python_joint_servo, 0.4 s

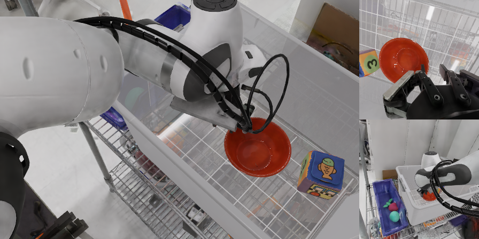R joints 16 54 -12 -77 0 131 -9, 740 57 105, 4 -16 -99, -31 94 -16, 39. Camera 381 -173 829, 35 37 -86, 73 -69 0
arm.servo_j([0.274, 0.938, -0.207, -1.343, -0.001, 2.290, -0.159])
arm.gripper.move(0.039)

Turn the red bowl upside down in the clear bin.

arm.servo_j([0.253, 0.970, -0.194, -1.281, -0.016, 2.280, -0.164])
